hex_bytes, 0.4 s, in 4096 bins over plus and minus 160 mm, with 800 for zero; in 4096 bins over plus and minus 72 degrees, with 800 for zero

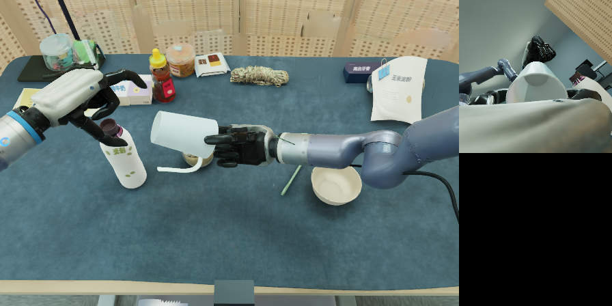R -56 496 382, -87 -49 -7, -41 62 67, 71, tips -16 83 132, -24 142 143, -35 75 101, -46 77 80, -64 76 77. L -176 429 381, 83 56 0, 29 -42 86, 94, tips 5 69 143, 14 153 145, 28 73 100, 37 82 77, 52 86 66. Camera 715, -1 82 57, 100 1 0

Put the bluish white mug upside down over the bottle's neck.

7D683688E80A89483F82D8008008008008008008008008008008008008008008007FD8048038008008000EB800800800800800800800800800800800800800800800
